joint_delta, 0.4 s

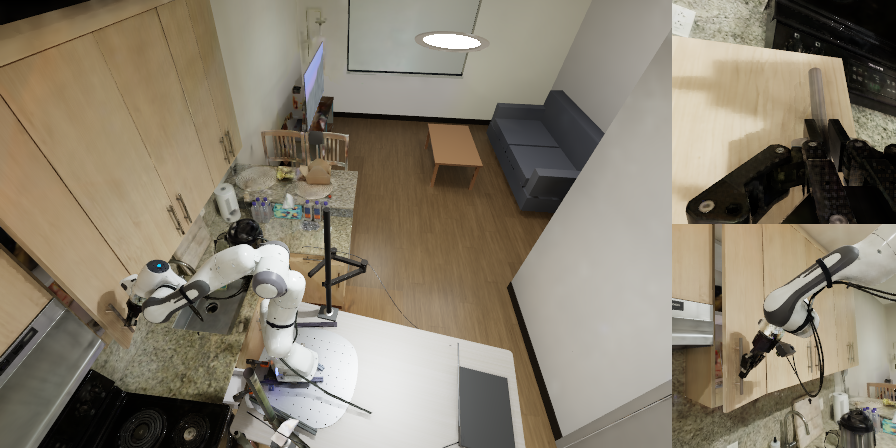R joints 31 -21 -19 -140 12 156 -29, 558 136 710, 53 31 -79, -52 85 -2, 12. Camera -386 570 1858, 17 -70 -69, -97 -23 0

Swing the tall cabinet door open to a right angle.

R486366431417491430383488
